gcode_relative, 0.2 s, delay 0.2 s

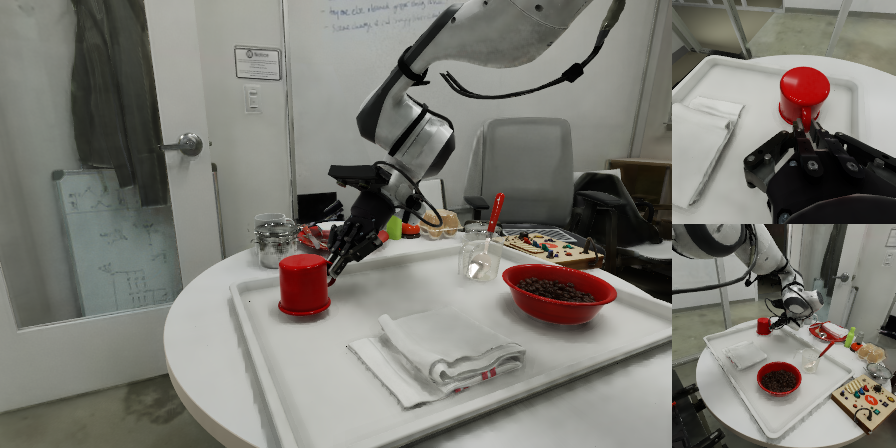R 678 217 67, -16 73 -66, 98 17 -5, 13. Camera 128 500 311, 85 -46 -25, -47 -88 -1

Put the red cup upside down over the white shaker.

G91 G1 X-0.1 Y-0.1 Z-0.4 A-0.1 B0.2 C0.0 S0.0
